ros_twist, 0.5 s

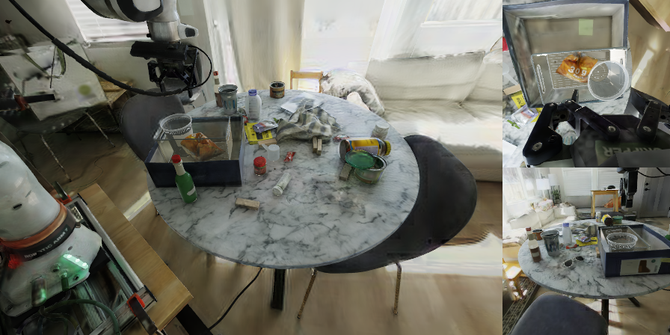R 476 107 253, -7 5 -100, -58 81 9, 84. Camera 125 -572 576, 52 52 -68, 67 -74 -6

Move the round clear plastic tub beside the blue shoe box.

twist: {linear: {x: 0.029, y: 0.017, z: -0.007}, angular: {x: -0.01, y: -0.04, z: 0.08}}
gripper: {position: 0.084}
